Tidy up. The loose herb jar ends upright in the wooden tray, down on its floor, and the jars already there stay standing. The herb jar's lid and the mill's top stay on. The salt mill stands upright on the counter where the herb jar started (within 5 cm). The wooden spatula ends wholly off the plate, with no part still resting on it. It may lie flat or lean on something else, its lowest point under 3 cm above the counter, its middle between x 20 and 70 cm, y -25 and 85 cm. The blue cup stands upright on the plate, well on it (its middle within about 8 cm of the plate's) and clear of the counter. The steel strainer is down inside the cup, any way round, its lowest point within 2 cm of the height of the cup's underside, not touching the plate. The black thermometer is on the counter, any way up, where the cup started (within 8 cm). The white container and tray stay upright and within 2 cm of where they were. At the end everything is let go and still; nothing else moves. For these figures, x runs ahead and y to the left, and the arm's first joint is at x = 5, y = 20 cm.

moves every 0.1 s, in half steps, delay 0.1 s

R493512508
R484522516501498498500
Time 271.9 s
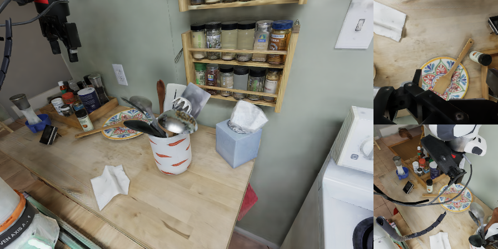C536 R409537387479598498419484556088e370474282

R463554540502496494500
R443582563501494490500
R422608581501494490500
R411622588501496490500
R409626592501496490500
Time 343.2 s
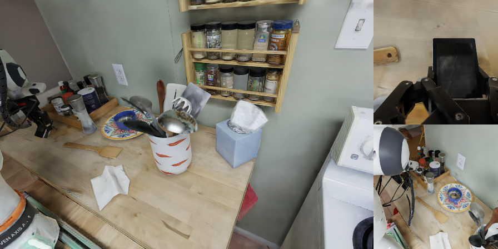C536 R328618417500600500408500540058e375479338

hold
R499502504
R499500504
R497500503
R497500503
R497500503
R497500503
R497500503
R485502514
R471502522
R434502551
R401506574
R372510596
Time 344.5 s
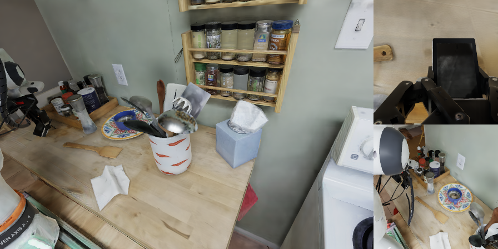C536 R324616419500600501408499539058e375480340

R360516613
R360526619494504498490
R363534622495504496490
R395556604495504496490
R422576585498504495490
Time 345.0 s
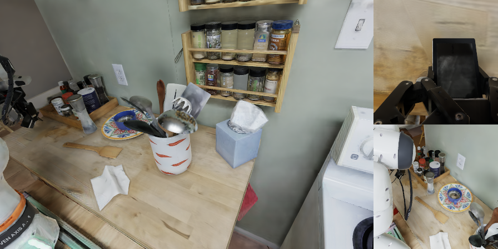C536 R299614435498600501408498538058e369491355

R457584557498504495490
R483580538498504493490
R495564526500504494490
R499550521503504492490
R500534519503504492490
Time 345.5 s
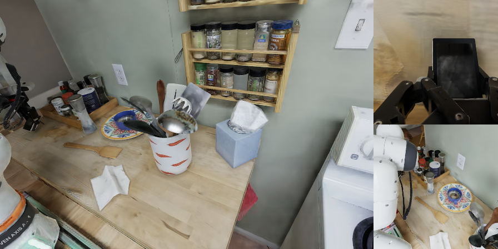C536 R292624442497600498408498539058e364502365

R499524516504504493490
R499520516504504495490
R499520515504504495490
R500520513504502495490
R500520513504502495490
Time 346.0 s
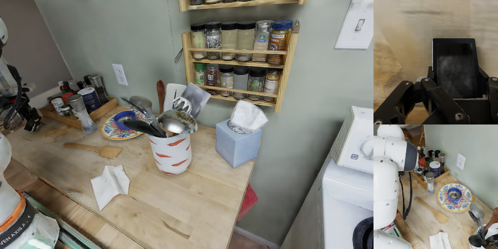C536 R291626443498600498408499539058e363503366

R499518510502502494490
R497514508
R498508506
hold
R504502499
